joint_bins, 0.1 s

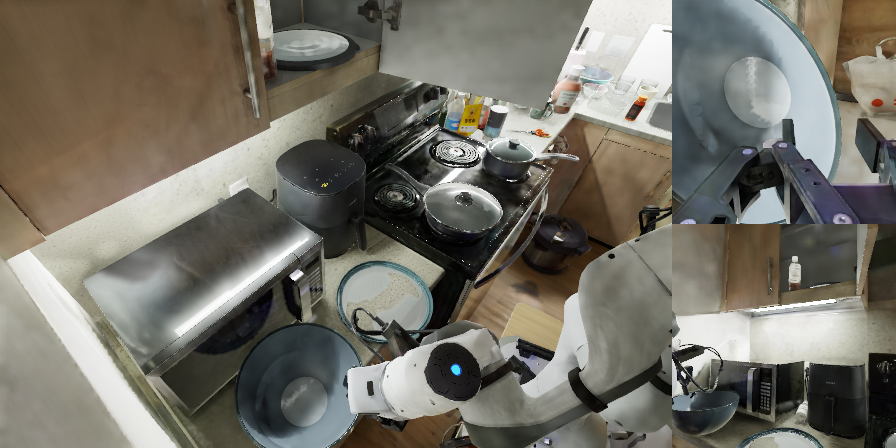R joints 26 -18 20 -155 -19 153 -25, 342 304 173, 35 2 -94, -94 5 -35, 49. Camera 235 532 930, 43 -57 -70, -80 -60 0

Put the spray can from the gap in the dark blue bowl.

120 128 122 129 130 129 134 123
